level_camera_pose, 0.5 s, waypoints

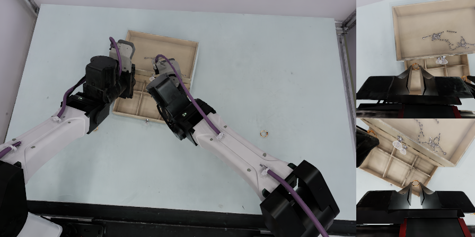R -21 687 244, -18 78 60, 96 0 29, 21. L -152 680 323, 24 62 75, 95 0 -30, 21. Camera 753, 0 96 28, 100 0 0
R495672311482578560596500529021 L462670331524562575595500470021

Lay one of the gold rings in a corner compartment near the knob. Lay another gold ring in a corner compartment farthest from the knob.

R495678311483579559596499529014 L462678332522563574596500471014
